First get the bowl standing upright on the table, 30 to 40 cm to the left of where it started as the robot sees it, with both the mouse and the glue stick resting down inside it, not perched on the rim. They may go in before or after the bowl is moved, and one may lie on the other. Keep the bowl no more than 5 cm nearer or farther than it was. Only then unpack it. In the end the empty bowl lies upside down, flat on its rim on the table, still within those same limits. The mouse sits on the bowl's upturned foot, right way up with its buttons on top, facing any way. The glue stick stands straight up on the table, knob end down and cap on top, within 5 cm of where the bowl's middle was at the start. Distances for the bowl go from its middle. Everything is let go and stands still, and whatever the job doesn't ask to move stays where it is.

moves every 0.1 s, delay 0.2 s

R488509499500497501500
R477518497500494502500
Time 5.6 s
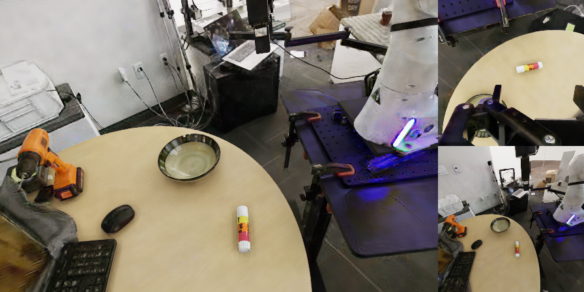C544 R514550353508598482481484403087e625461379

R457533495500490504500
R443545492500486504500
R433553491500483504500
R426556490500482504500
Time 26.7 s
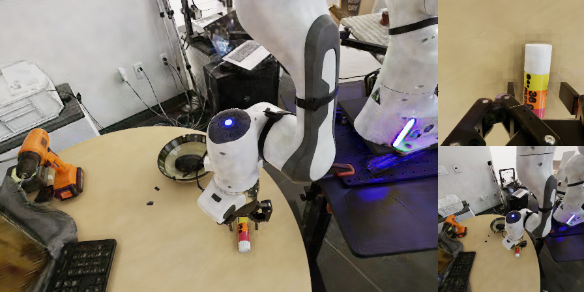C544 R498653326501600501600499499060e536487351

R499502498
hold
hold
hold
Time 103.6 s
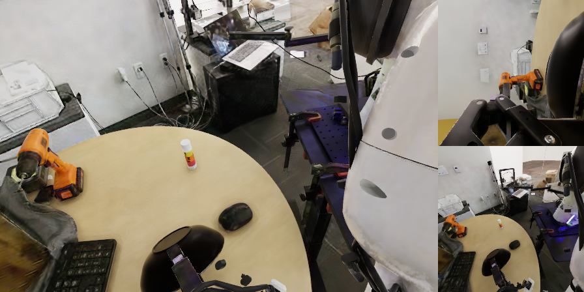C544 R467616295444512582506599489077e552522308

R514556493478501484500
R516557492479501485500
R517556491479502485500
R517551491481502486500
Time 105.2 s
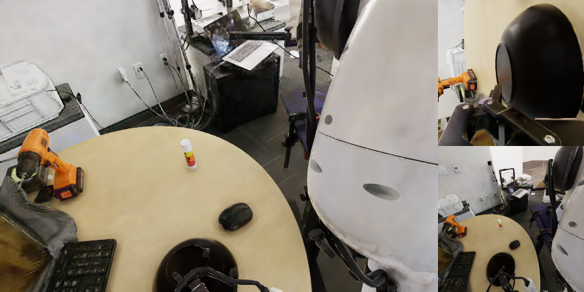C544 R475641285450549572528587460088e547522311

R513512486496503497500
R512511489497503497500
R511511491497503497500
R510511493497503497500
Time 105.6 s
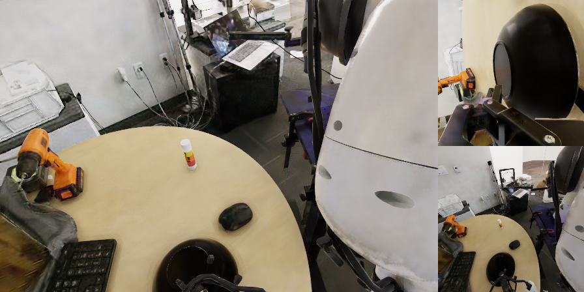C544 R476641283450549571528587459088e548522311

R509511493497503497500
R509511494497503497500
R507510494497502497500
R505509497498501498500
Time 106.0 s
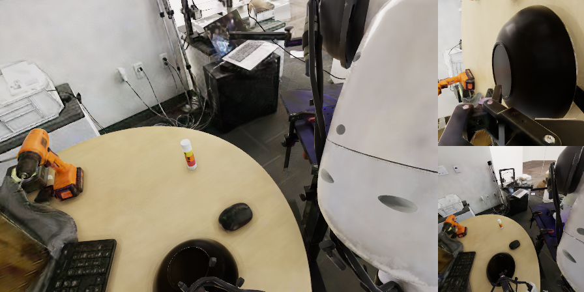C544 R477642282451550571528586458088e548523310

R503507499
R501506500
R500504500
R500502499
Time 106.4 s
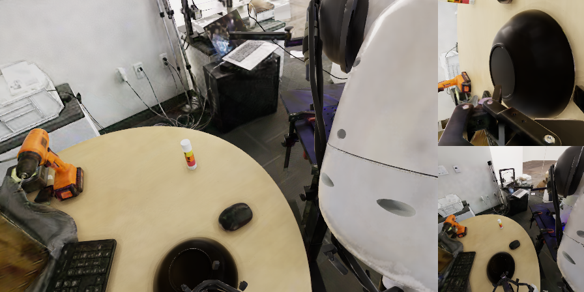C544 R479644281453552572528586457088e548524310

hold
hold
hold
hold
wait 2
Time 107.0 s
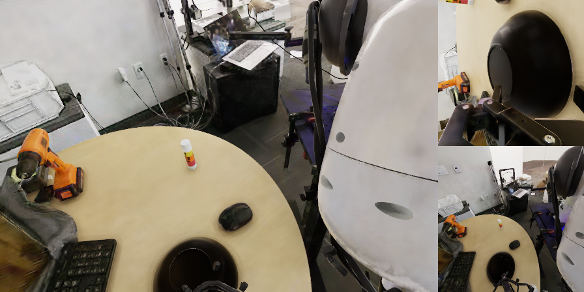C544 R479644281453552571529585457088e548525310

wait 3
R501487499
R502474497
R507458505495501496500
R513444516491501492500
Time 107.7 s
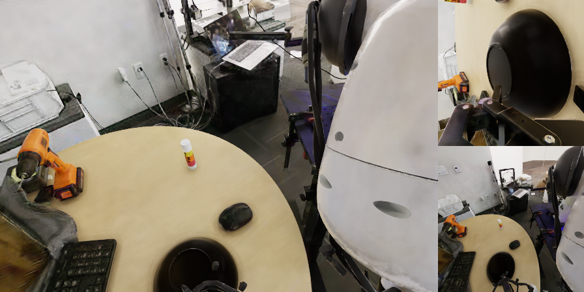C544 R478643280453553571529585456088e548521311

R518451542483502485500
R522461566477503479500
R526474586472504476500
R530483596471504475500
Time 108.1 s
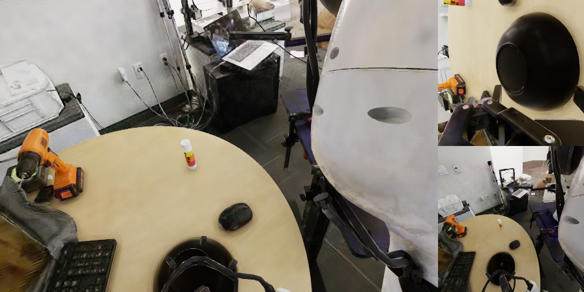C544 R480632286464571561538570440088e545503324

R535490597470503475500
R539494593470503476500
R540498585471503477500
R539500579472502478500
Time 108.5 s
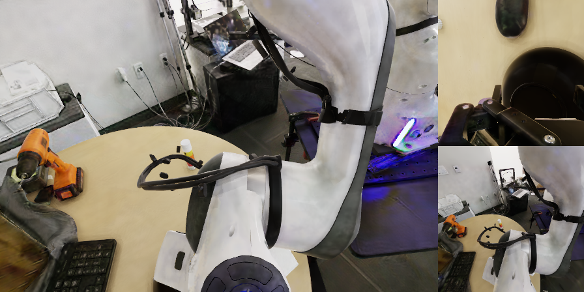C544 R484632313489593535548535420088e541484350

R533501564476501481500
R528501551480501485500
R521499529488500491500
R517497511494499495500
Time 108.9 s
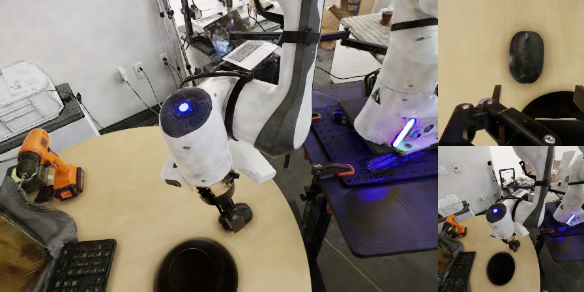C544 R489633332508599512549507413088e540478368

R514496499498498498500
R512495493
R510495496
R509496500
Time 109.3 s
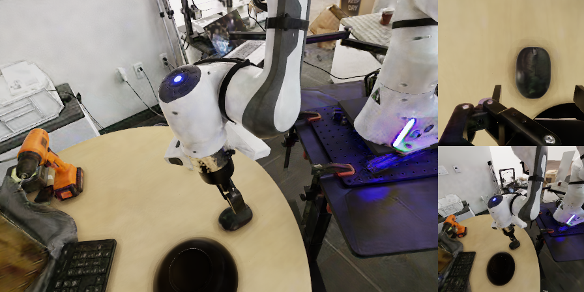C544 R491634335512599506549499413088e541477375

R507496502
R504497502
R502498501
hold
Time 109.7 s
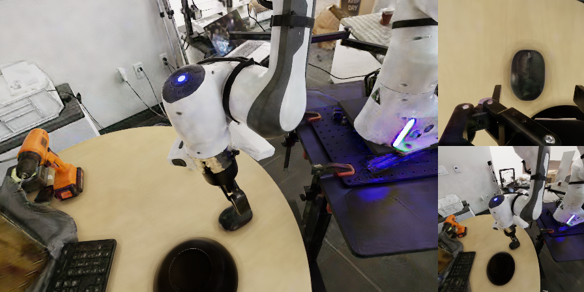C544 R493633335512599506550499413088e541476374

hold
hold
hold
R499501501
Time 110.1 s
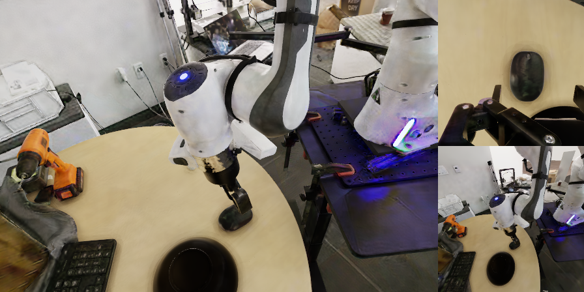C544 R494632335512599507550500413088e542475374

R499501501
R499501501
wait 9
R499515499500501500500
R499528499500502500500
R499539498500503500500
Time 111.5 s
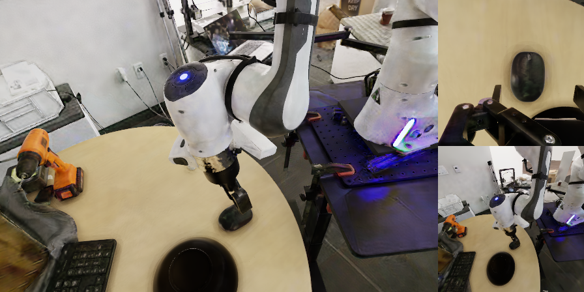C544 R494633335512599507550500413088e541477373

R498543497500503499500
R497541497500503500500
R496534497
R496528497
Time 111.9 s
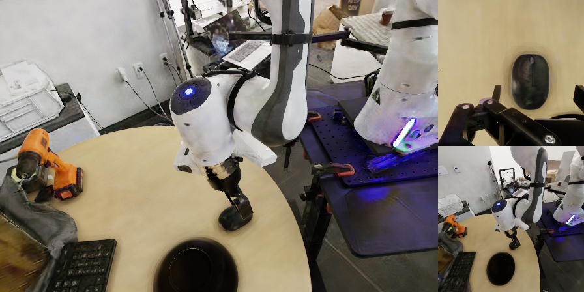C544 R495642335513599506548499412088e537481371

R496523497
R496519497
R496517497
R497516497
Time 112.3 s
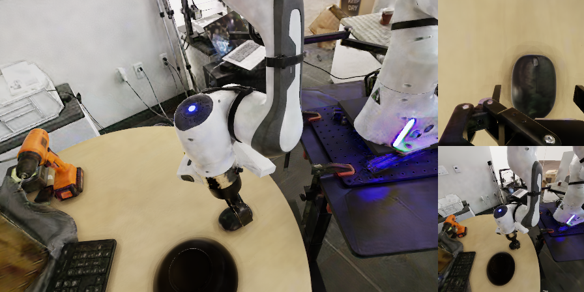C544 R494648335513599506548499412088e533486370

R498513498
R498514498
R498514498
R498513498
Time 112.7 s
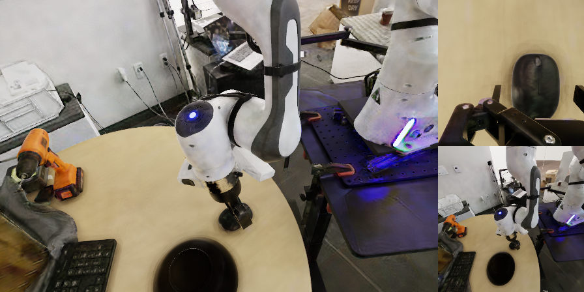C544 R494651335513599506548499412088e531488369

R498511498
R498509497
R498507498
R499506498
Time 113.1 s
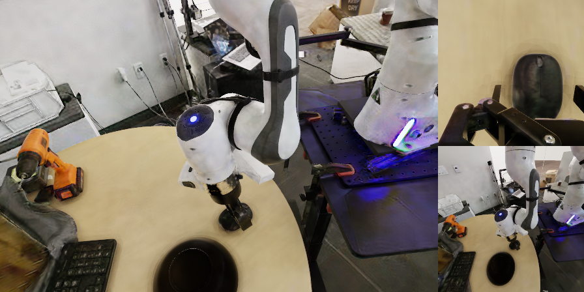C544 R494653335513599506548499412088e530489369

R499505498
R500504499
R500502499
hold
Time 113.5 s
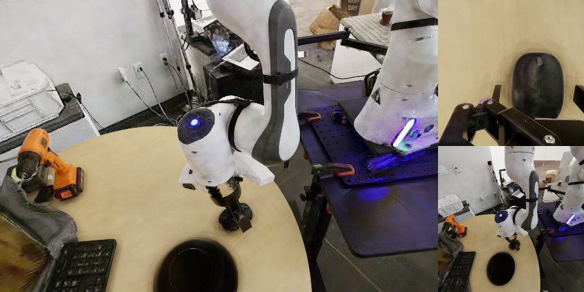C544 R494654335512599507547500412088e529490369

hold
hold
hold
R500499500500500500460
R500499500500500500460
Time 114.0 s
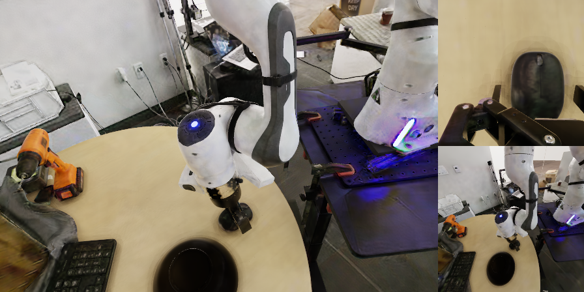C544 R494654335512599507547500412088e529491369

R500499500500500500460
R500499500500500500460
R500499500500500500460
R500499501500500500460
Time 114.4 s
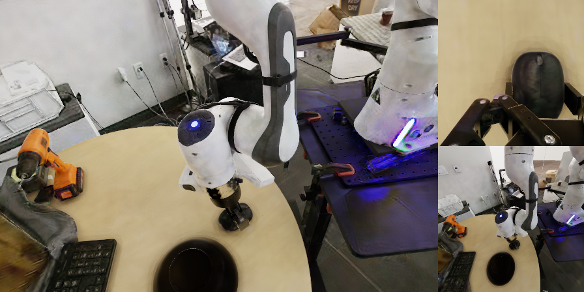C544 R493654335512599506547500412063e529491369

R500499501500500500460
R500499501500500500460
hold
hold
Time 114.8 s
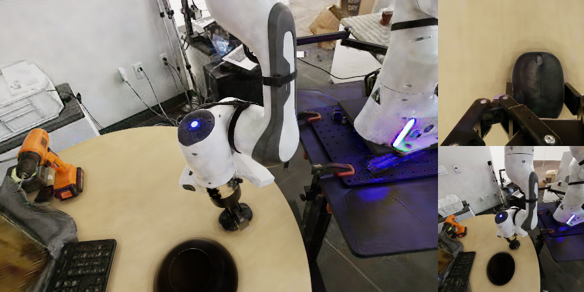C544 R493654334512599506547500412063e530489369

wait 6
R500485500
R500471500
R499449497
R501431495
R491433479
R482443464501499497490
R473465448501499497490
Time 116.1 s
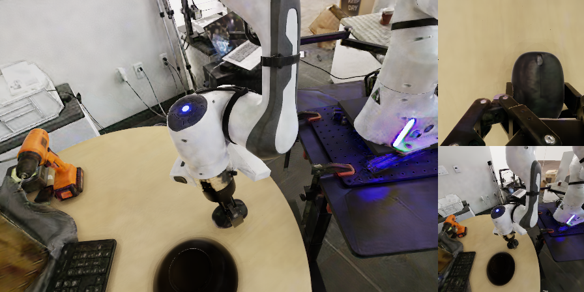C544 R489640331510599505546500411063e534484370

R465485436501499497490
R461500431500499496490
R459509428500500496490
R463513436500501495490
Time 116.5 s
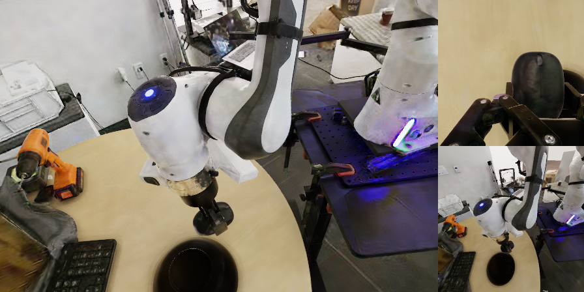C544 R479629316508599507547502412063e537481366

R467515446500502495490
R478514465500502495490
R487511481500502496490
R495509491500502496490
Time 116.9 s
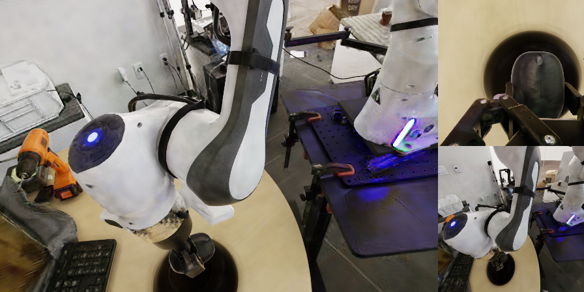C544 R469630299509599506548501412063e531490359

R499506496501501496490
R501504497501501496490
R502503497501501497490
R502503496
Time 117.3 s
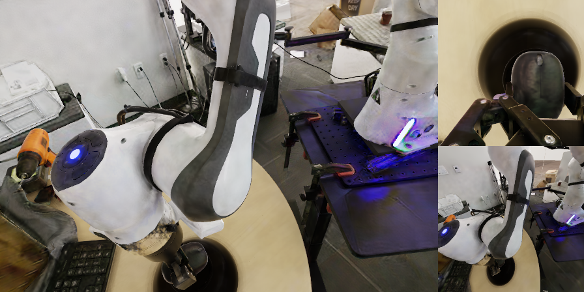C544 R468632298510599506547501412063e529493358

R502503496
R502502498
hold
hold
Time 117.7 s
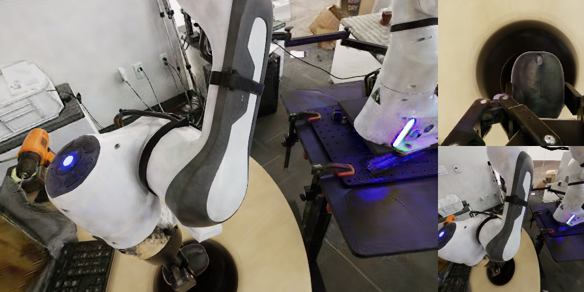C544 R468632297513599506546500411063e529494357

R499499502
hold
hold
hold
hold
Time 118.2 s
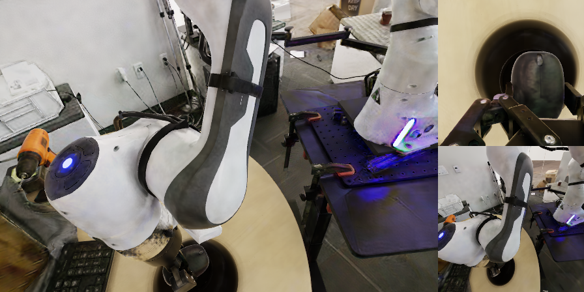C544 R468633297513599507546500411063e529495357

R500505500
R500509500
R500513499
R500513498
R499513497
R497513496
R496510496
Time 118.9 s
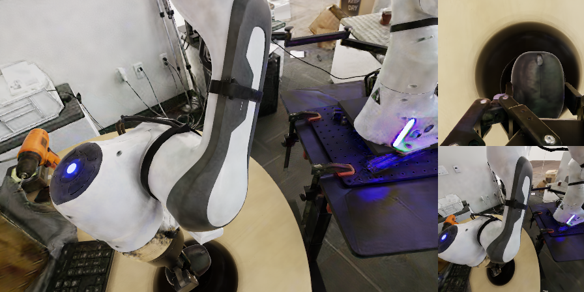C544 R469635298514599508546500411063e528495356

R496511496
R495512496
R495510496
R495508496
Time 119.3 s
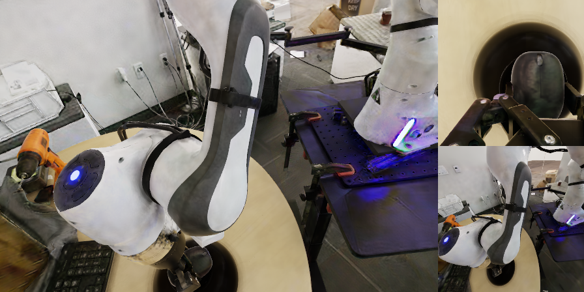C544 R469637298514599508546500411063e527497356

R495506496
R495505496
R495504496
R495504496
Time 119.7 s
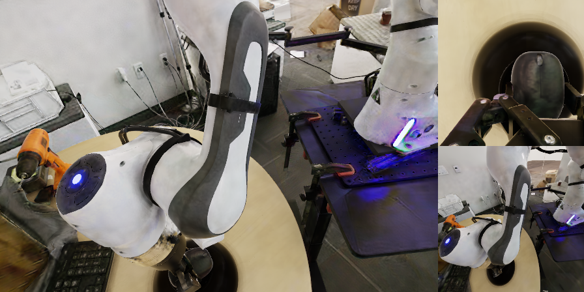C544 R469638298514599508546500411063e527498356

R496504497
R498503499
R498502500
hold
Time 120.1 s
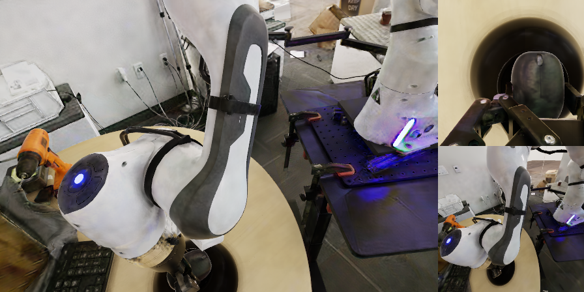C544 R468639297513599506546500411063e527498356

hold
hold
hold
hold
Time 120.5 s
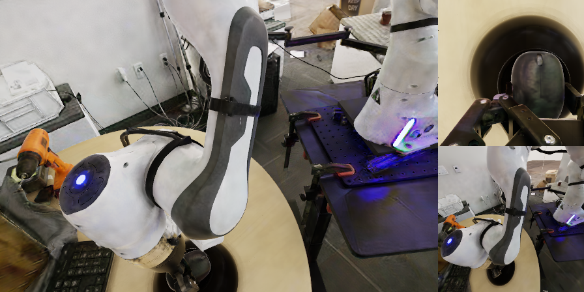C544 R468639297512599506547500412063e527498356

R501500500500501500525
R501500500500501500525
R501500500500501500525
R501500500500500500518
R501500500500500500508
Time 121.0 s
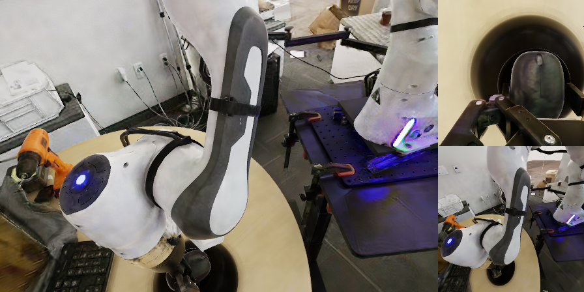C544 R468639297512599506547500412079e527498356

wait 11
R501488500
R501475500
R501455501
R501438503
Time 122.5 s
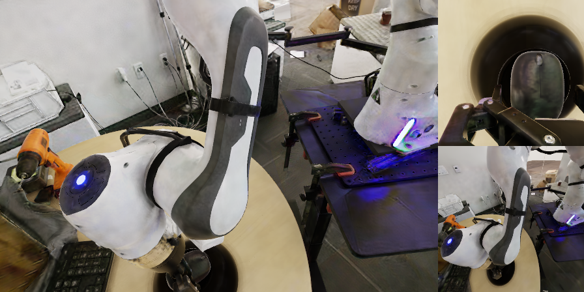C544 R468639296512599506547500412087e527497356

R505433506
R509436509501500497500
R512455510501500496500
R513474510501499496500
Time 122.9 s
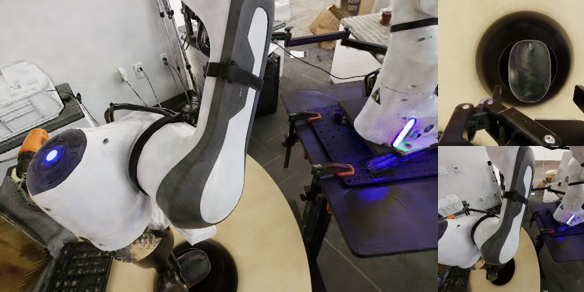C544 R465623295509599506546501411087e531491357

R513488509500499496500
R512495507500498496500
R510495507499499496500
R508494506499499496500
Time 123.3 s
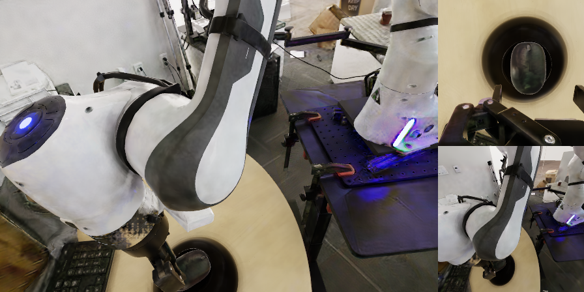C544 R466618296509599507545502411087e534487358

R506493505500499497500
R505493504
R503495501
R503497500
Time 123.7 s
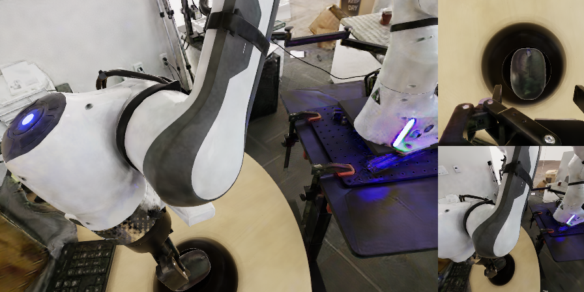C544 R467618297512599506546500411087e534486359

hold
hold
hold
R498501500
